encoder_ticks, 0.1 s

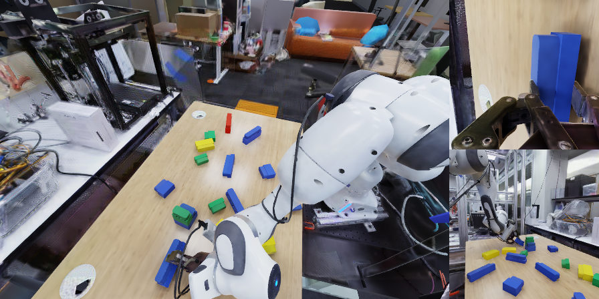R joints 41 37 -4 -107 -100 147 45, 608 373 30, 77 -11 -62, -62 8 -78, 38. Camera 452 489 696, 10 -69 -72, -98 -18 4
2518,2472,2002,825,915,3718,2555,38

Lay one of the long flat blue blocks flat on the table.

2517,2468,2003,816,914,3725,2561,5
